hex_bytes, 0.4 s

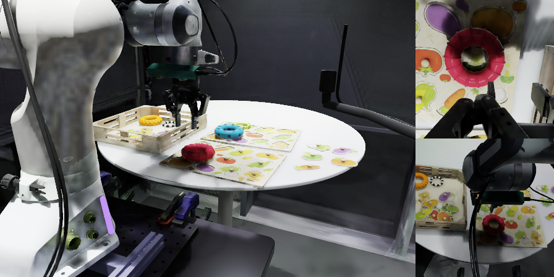R -65 281 922, -2 100 -2, -91 -1 41, 48. Camera 371, 0 33 94, 100 0 0

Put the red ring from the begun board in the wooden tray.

82B7CE8977F97EE7FD727
